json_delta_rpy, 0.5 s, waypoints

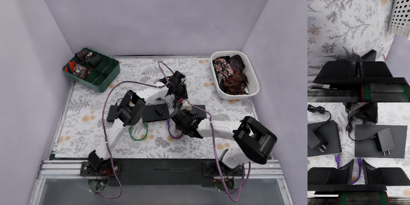R 246 -115 25, 71 2 -71, 2 -100 -1, 28. L 385 -167 17, 18 -63 -75, -12 -77 62, 0. Camera -188 19 950, 52 2 -85, 0 -100 -2

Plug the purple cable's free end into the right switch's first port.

{"right": {"position": {"x": 0.5, "y": -0.9, "z": 1.2}, "rotation": {"roll": -0.2, "pitch": 0.3, "yaw": -3.4}, "grip": 0.00}, "left": {"position": {"x": -5.8, "y": 0.3, "z": 0.1}, "rotation": {"roll": 0.1, "pitch": 0.1, "yaw": 0.0}}}
